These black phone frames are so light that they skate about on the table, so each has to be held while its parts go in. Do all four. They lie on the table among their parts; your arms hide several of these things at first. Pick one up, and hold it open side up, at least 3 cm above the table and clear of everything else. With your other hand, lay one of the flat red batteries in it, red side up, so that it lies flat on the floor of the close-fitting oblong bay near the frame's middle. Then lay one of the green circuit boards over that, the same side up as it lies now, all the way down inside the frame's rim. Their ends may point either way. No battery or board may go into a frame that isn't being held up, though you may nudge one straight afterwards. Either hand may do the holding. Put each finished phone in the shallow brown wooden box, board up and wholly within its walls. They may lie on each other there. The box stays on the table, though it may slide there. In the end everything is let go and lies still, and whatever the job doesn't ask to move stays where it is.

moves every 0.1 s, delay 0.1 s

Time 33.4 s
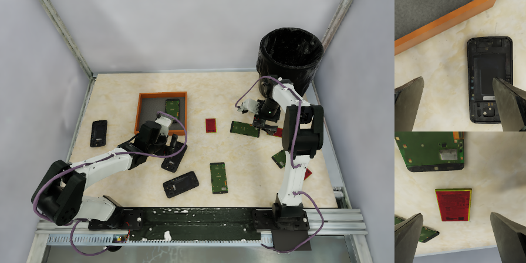C561 R570732383497600501526500597085 L457726354532568566589502455086

L519507409498546497500
L514512404496546499500
L510514413495540501500
L506515421494535502500
L502514445493524503500
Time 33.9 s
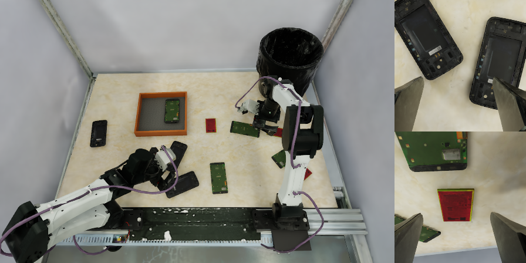C561 R570732382497600500526501597085 L461727324562564545557503418086

L499513463493515503500
L497511477493509503500
L498509482493507503500
L499507484494506502500
L500506485494506501500
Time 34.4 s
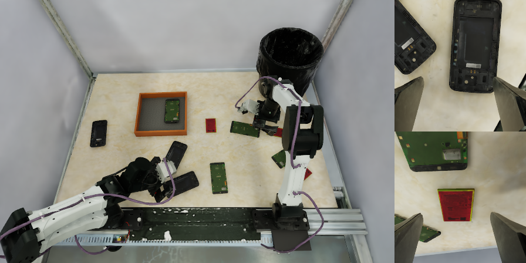C561 R570732382497600500526501597085 L461729316566566537546503411086

L501505486494505500500
L501504487495505500500
L501503491496503500500
L500502494498502500500
L500501498
